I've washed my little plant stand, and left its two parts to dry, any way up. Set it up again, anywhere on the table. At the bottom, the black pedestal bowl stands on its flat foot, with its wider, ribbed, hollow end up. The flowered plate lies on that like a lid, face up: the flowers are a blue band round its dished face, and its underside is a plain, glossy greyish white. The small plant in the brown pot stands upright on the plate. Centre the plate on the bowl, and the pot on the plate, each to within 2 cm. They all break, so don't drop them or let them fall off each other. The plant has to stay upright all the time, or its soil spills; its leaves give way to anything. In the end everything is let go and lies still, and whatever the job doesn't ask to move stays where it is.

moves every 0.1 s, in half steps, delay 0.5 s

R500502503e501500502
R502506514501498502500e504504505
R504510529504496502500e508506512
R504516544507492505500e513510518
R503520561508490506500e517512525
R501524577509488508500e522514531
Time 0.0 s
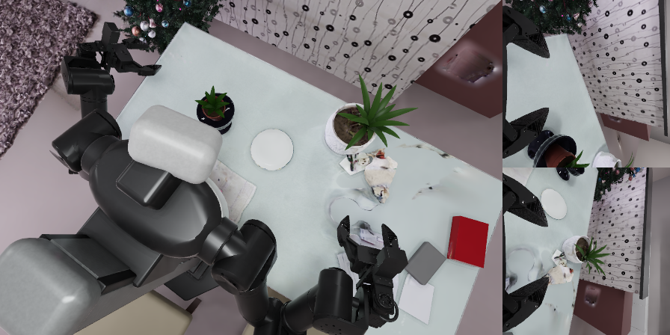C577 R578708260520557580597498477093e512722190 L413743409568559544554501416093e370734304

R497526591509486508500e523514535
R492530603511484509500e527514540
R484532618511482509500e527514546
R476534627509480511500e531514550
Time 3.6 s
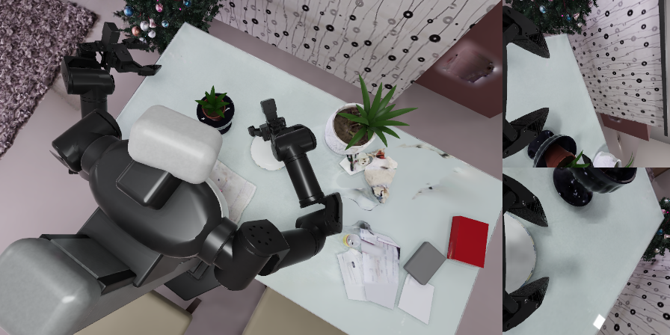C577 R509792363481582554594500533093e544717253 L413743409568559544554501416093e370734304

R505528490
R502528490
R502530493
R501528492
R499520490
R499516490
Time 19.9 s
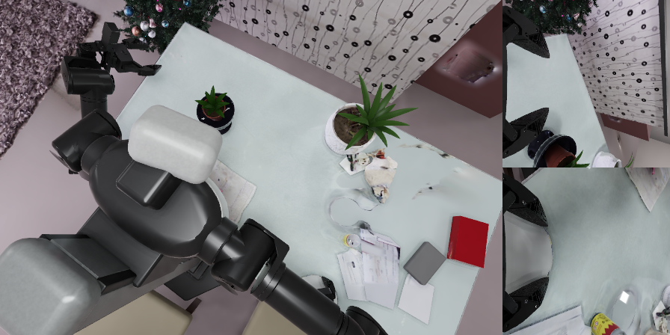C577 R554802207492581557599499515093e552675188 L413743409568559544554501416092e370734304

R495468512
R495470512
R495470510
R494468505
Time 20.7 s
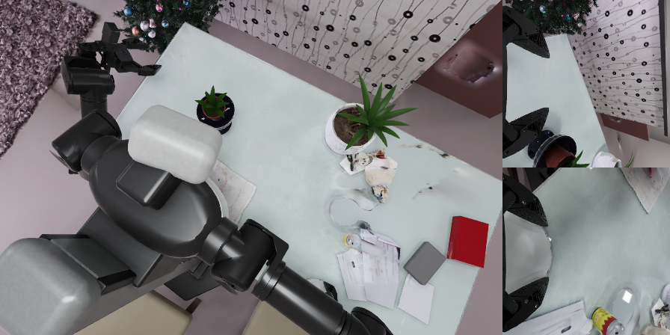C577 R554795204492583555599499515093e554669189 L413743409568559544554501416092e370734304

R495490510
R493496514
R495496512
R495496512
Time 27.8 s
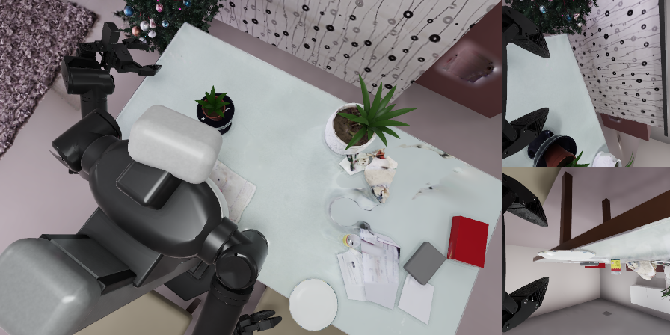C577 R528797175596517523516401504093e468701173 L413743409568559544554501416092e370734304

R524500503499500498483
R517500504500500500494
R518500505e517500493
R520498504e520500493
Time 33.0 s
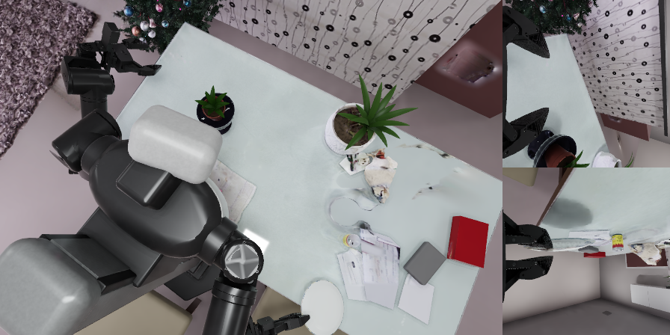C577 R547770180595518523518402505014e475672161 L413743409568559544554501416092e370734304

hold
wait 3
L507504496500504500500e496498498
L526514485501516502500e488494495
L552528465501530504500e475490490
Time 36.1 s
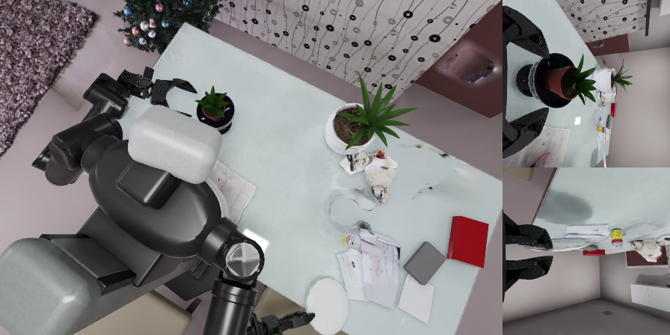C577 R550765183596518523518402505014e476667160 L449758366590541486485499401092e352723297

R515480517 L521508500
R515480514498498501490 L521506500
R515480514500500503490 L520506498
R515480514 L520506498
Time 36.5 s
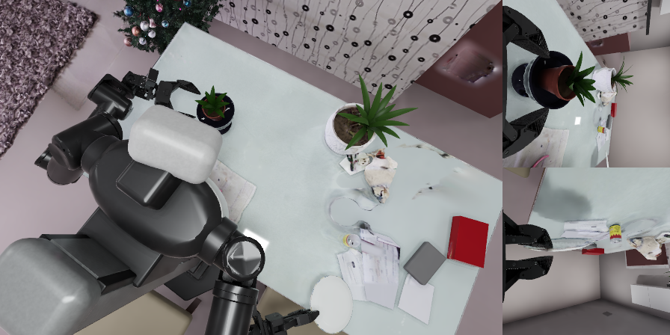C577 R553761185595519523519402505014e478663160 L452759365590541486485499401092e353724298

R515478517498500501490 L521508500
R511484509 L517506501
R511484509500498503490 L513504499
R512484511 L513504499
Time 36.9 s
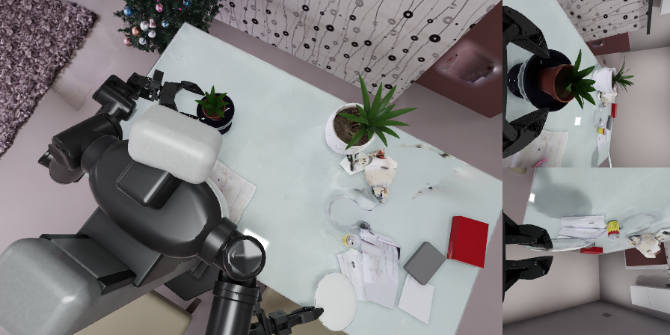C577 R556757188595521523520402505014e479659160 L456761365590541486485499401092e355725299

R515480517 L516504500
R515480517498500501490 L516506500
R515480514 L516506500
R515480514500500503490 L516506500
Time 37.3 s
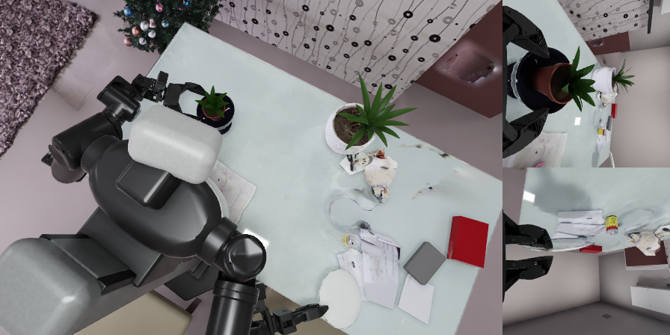C577 R559754191595522523521402505014e480656160 L459762364590541486484499401092e356726300

R515480514 L516504500
R511482509 L511502501
R511484509 L508502501
R514482509497500503490 L508502501
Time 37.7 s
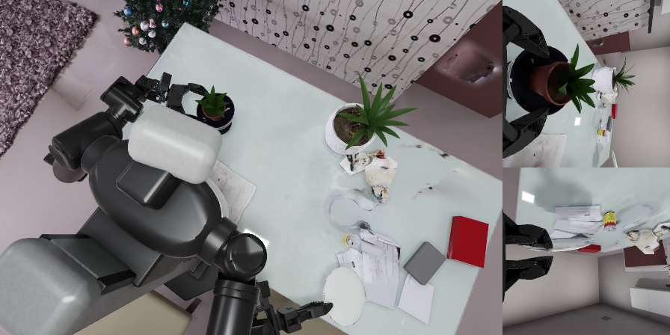C577 R561750194594523524523403506014e481652160 L461763364590541486485499401092e357727300

R515478514 L508502501
R515478514 L507502502
R513480512500502503490 L507502502
R513478512 L508502501
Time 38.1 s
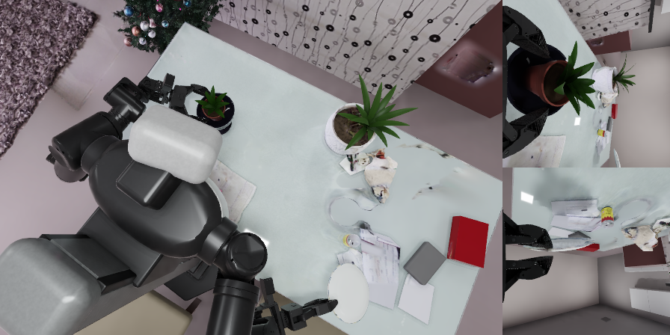C577 R564746197594525524524403506014e482648161 L464764364590541486485499401092e359728301

R516476512 L508502501
R512484508 L507500502
R505492503 L504500502500500500460
Re507492502 L503500503500500500460
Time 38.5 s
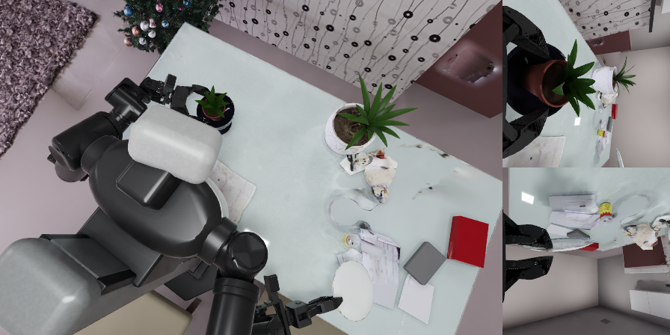C577 R567742200593526524525404507014e482645161 L465765363590541486485499401092e359728301

Re507492502 L501500502500500500460
L501498502500500500460
L501498502500500500460
L501500502500500500460
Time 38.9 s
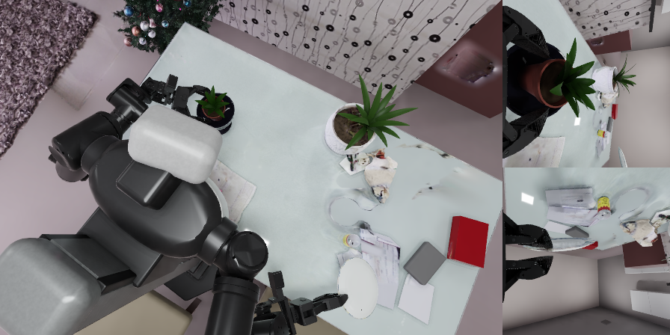C577 R570738202593527524526404506014e482643162 L466765363590541485484499401090e360728301

R500500500522506507490 L501494502
R500500500543512513490 L501486502
R503496492561520515490 L500476500
R504498489575524519490 L500466500
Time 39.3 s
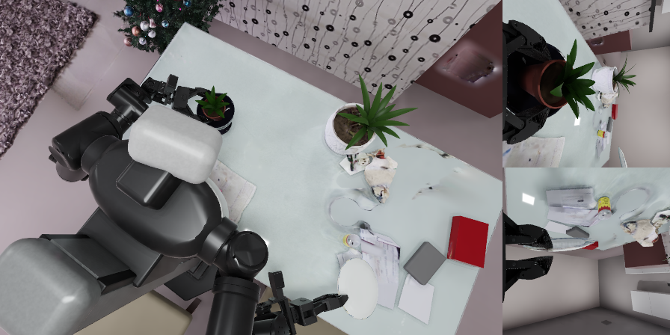C577 R570738202593527523526404506014e483642162 L466766363590541485485499401078e360728301

R505500490543514510490 L500478500
R504502489550518512490 L498478501
R500502497586526522490e511528491 L498472501
R499504493596530524490e516538488 L498464501
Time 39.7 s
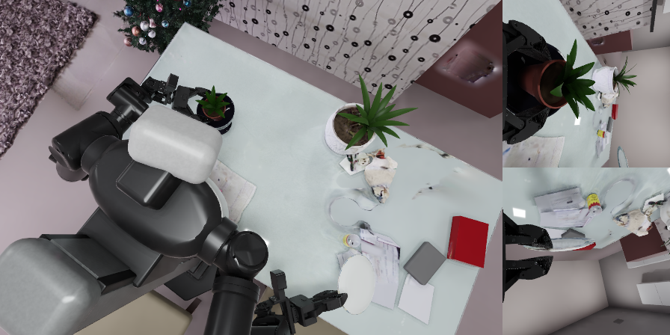C577 R569738203593528524533407482014e482642162 L466764363590541485485498401078e360728301

R496510493595530526490 L500466500
R495510497556516515490 L500478500
R494510500556516515490 L497478500
R498504501586526522490 L496472501
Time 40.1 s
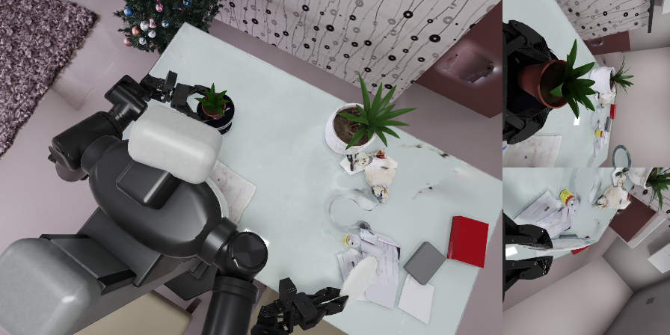C577 R570737203593527524536432436014e480645162 L467760363590541486485498401078e359728302

R495506504600528526490 L494466502
R491508508600528526490 L493468501
R491508508602528528490 L489470502
R490510504602530528490 L486472502
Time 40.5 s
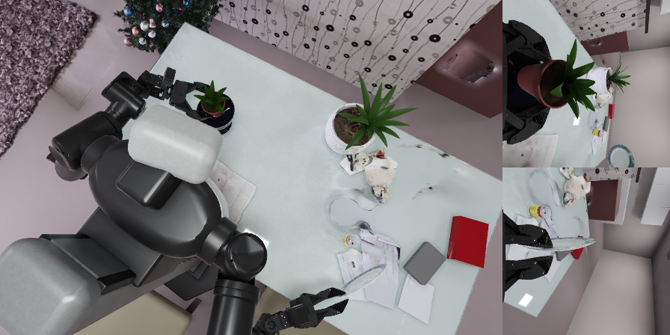C577 R570738201593527523528484405014e484651160 L467755364590541486485499401078e359728302

R492496499585526521490e410456510 L490482501
R498474504598532517490e387454517 L486484502
R507464502601534515490e399460522 L480482502
R513466499563522505490e444476515 L484486503
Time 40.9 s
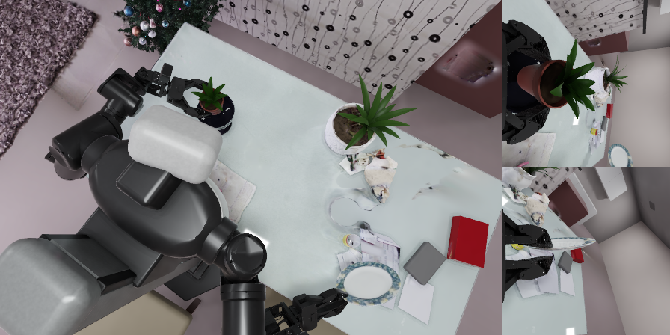C577 R571738201593527523508547412014e493655159 L466750364590541485485499401078e358727303

R515474492540514502490 L481488503
R503492500548514509490 L476486503
R503492492531510505490 L480490504
R503492503509500498490 L480492504
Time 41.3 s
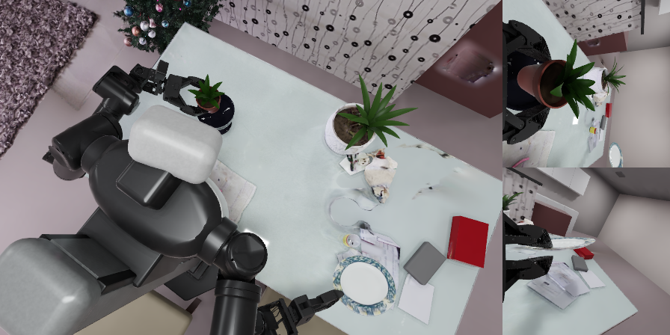C577 R568742202592532524482587454014e483649161 L463746364590541485485499401078e356726303

R499492517500492497490e531488496 L476492503
R494492527500490497490e539484495 L470494505
R491496526502488499490 L470496505
R491496526502488499490 L468496507
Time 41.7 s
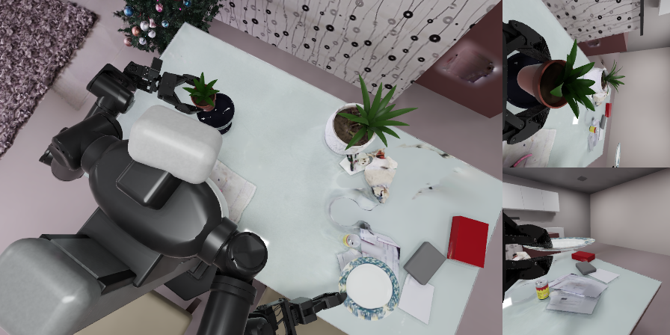C577 R569739203593529524472596491014e476645163 L459744365590541486485498401078e355725302

R491496524499488498490 L468494507
R493494525500490497490 L470494505
R496494517502494499490 L481496503
R495494518502492499490 L481496503
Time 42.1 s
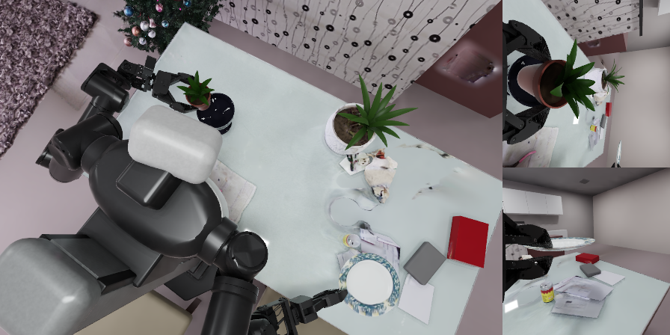C577 R569738206592527529474596492014e479644162 L454743365590541485484499401078e353724301

R494494524500490497490 L476494503
R494492527500488497490 L470494505
R494492527500490497490 L468494507
R495492528502490496490 L468494507
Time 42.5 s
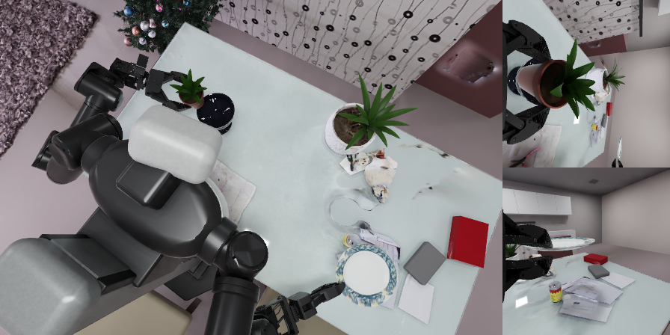C577 R568737211589527536475596490014e482643162 L449743366590541485484499401078e352723299

R494492527503490497490 L470494505
R493494525502490499490 L474494504
R496494517500492497490 L481496503
R496494517502492499490 L481494503
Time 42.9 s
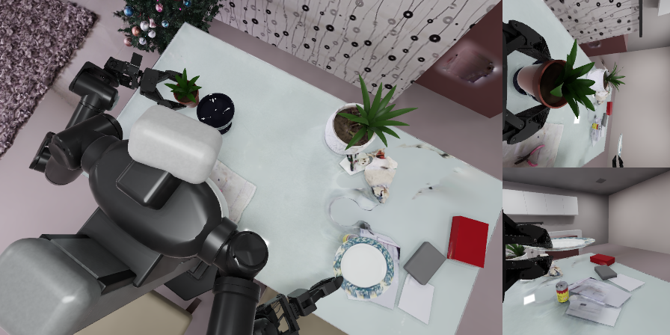C577 R566737216587527542476596488014e484642162 L444742367590541485484499401078e351722298

R496494517502492499490 L480492502
R498494515500492497490e496504498 L481492503
R498494515500494497490e494506500 L484494503
R499494511500496497490 L486494502
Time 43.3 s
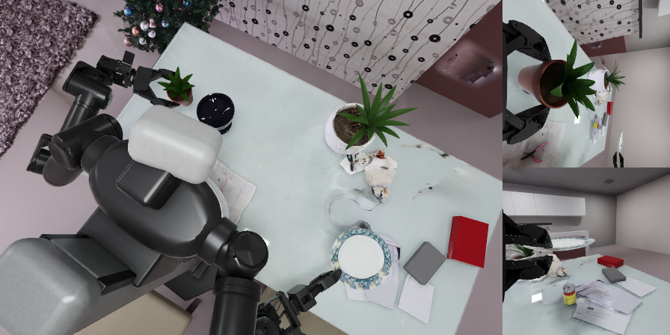C577 R565736221584526548478597487014e486642162 L439741368590541485484499401078e349721297

R498494513502496499490 L487494501
R498494513503494497490 L487494501
R498496513502494499490 L489494502
R499496508 L489494502
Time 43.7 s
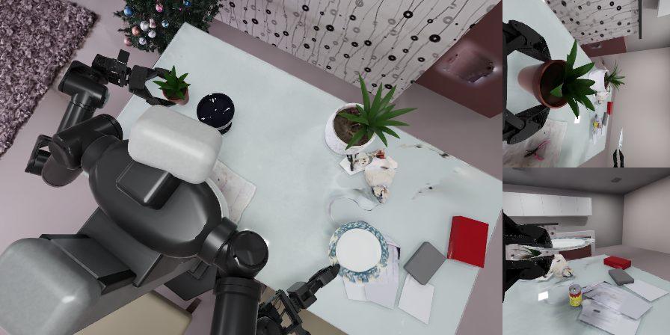C577 R564735224581525553479597486014e487641162 L435740369590541485484499401078e349720297

R499496508500496497490 L490494501
R498494510 L492494499
R498496507 L493496501e487488501
R498496507502498499490 L493496501e487488501
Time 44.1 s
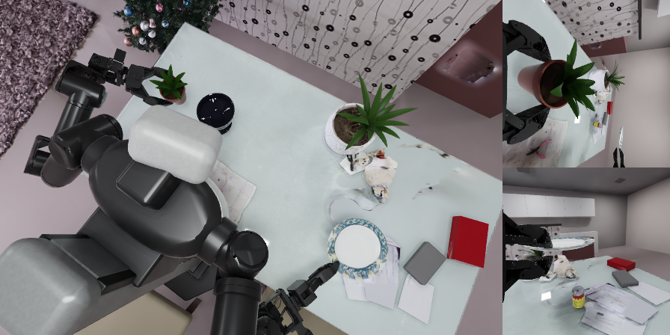C577 R564735227580525555480597486014e488642162 L433740369590541485485499401078e348719296

R498496507 L493498501
R498496507 L493496501
R500496506502496499490 L493494501
R498496507 L494494500
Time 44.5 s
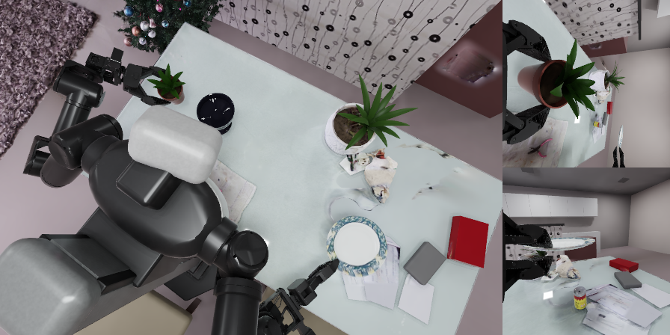C577 R563735228578524557480597485014e488642162 L431739369590541486485499401078e348719296

R501496504 L494496500
R498498504 L494496500
R498496507502498499490 L494494502
R498496507 L494494502e489488502
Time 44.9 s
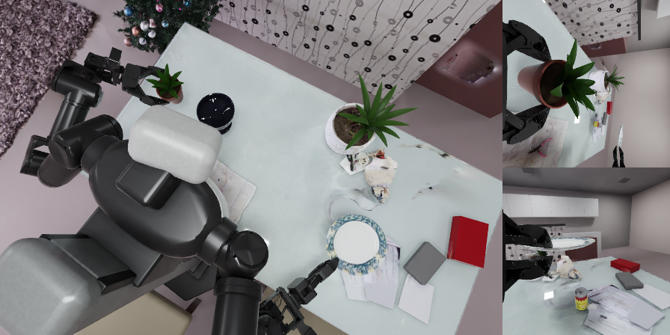C577 R563735229578524558480597486014e489642162 L430739369590541486485499401078e347718296

R498496507502496499490 L494494500e487486501
R498496507 L493498501
R500496503e493504498 L496496501
Re492504499 L497496500
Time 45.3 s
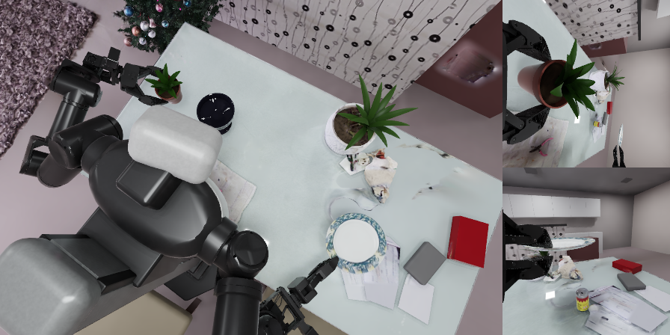C577 R563734230577524559481597485014e489642162 L429739369590541486485499401078e346717296

R503496500 L499496498
hold
L500496500
hold
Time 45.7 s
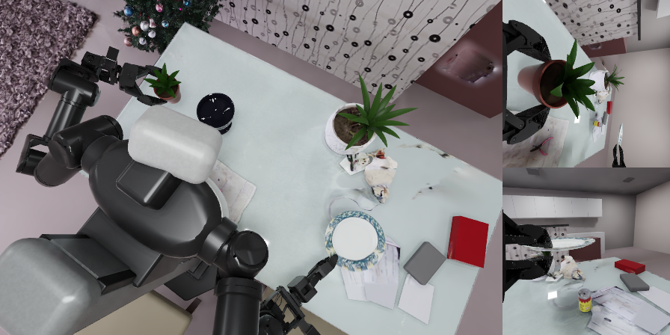C577 R563734231576524560481597485014e490642162 L428738369590541485485499401078e345716296

hold
hold
hold
hold
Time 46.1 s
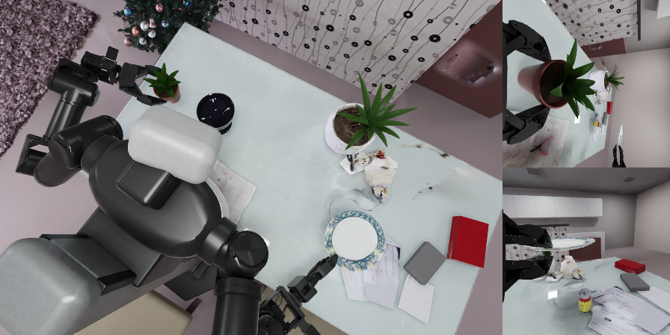C577 R563734231576524561481597485014e489642162 L428738370590541486485499401078e345716296

R498504501e499504498
R495510510503498503490e496514495
R489522521505496506490e493528492
R484530536508494509490e489544491
R476540551512492511490e488558489
R470544566515490514490e488572489
R464548583516486515490e488584492
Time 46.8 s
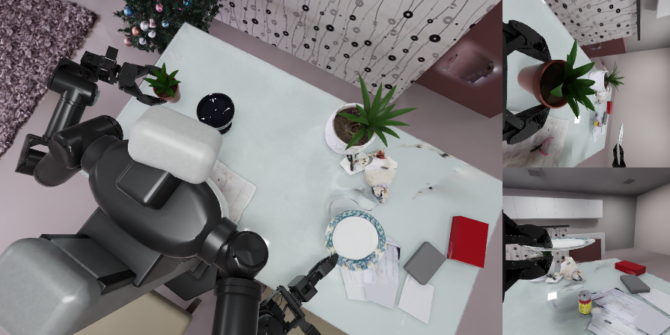C577 R563734232576523561482597486014e489643161 L428738370590541486485499401078e345716296

R457546602519482515490e489596496
R450546616519478515490e493606504
R439540631519472515490e498612510
R430534644520468514490e503616519
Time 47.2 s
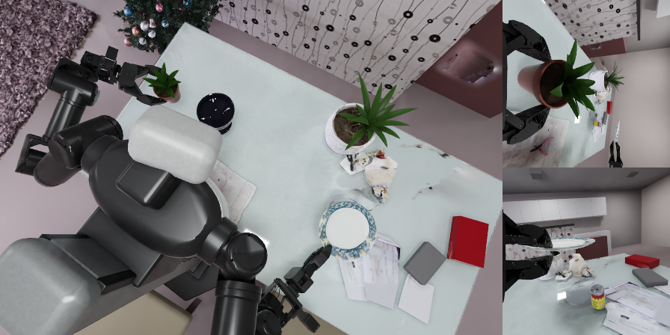C577 R560739238572524565478597490014e487650160 L428738370590541486485499401078e345716296

R421524655519464513490e510622529
R411514662516460510490e516620539
R402502664517456504490e522618550
R392494659514452501490e529614560
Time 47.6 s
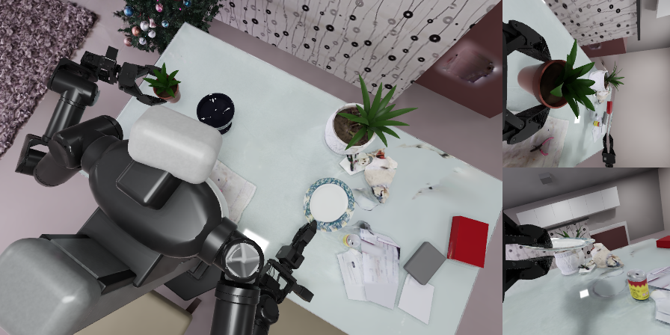C577 R550750258560523577467594497014e485669159 L428738370590541486485499401078e345716296

R386488652512450495490e535606567
R384482640511450491490e541598576
R383482627508450488490e545588581
R387482611505450482490e548576585
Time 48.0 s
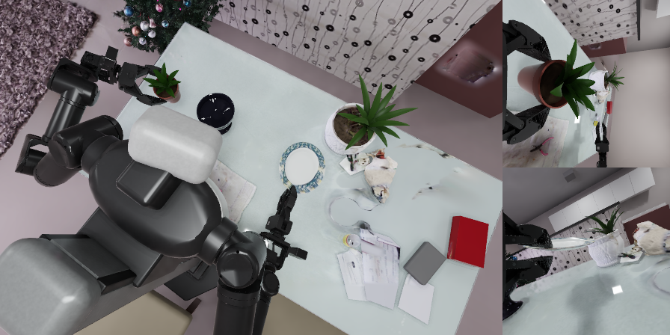C577 R531757293531517593459591497014e487695166 L428738370590541486485499401078e345716296

R391486594504452478490e548564585
R402490579503456476490e547552584
R414496563500460476490e546542582
R427500551500464476490e542532575
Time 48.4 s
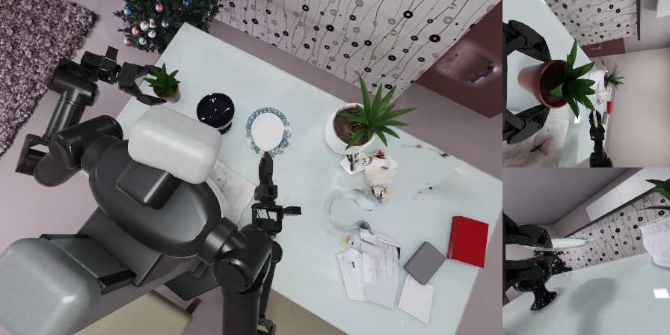C577 R508756322496511599466593488014e494716180 L428738370590541486485499401078e345716296

R441504542500468476490e538524568
R454506533500474476490e533516559
R466504522498480480490e527510546
R475504514499486487490e521506532
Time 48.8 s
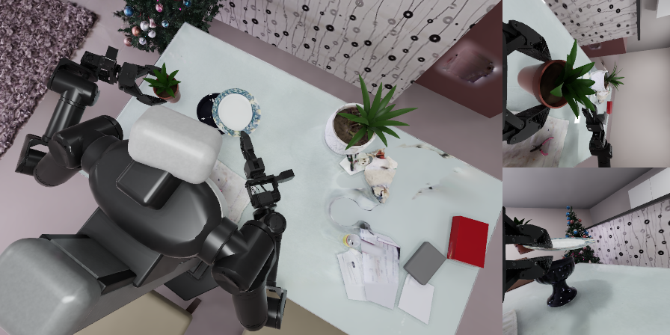C577 R487755339466514593488597481014e503728196 L428738370590541486485499401078e345716296

R484502509502492493490e512504519
R490500501e505502509
R493498498
R495498497
